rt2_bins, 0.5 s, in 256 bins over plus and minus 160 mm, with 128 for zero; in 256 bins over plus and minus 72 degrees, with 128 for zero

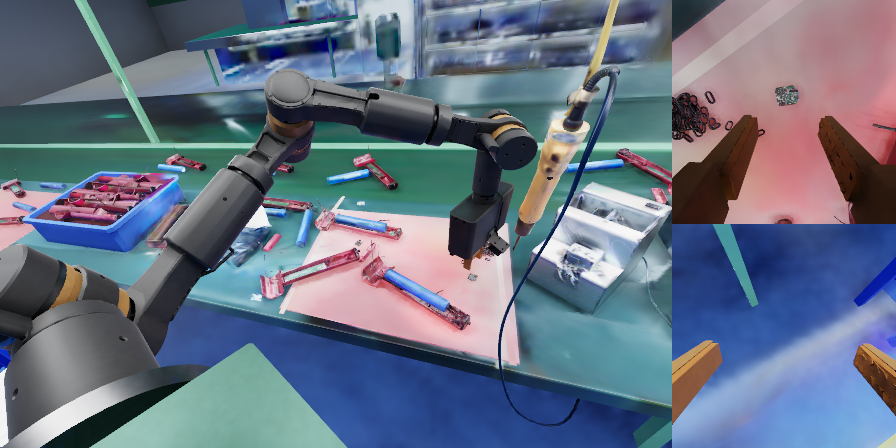R 571 -439 -232, 66 -3 -75, -4 -100 1, 72. L 604 224 57, 0 0 -100, -100 5 0, 33. Base. Head 46 42. Camera 127 39 554, 49 62 -61, 70 -70 -15

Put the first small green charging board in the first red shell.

0 128 128 128 128 128 128 0 130 127 102 128 128 127 157 128 128 128 128 128
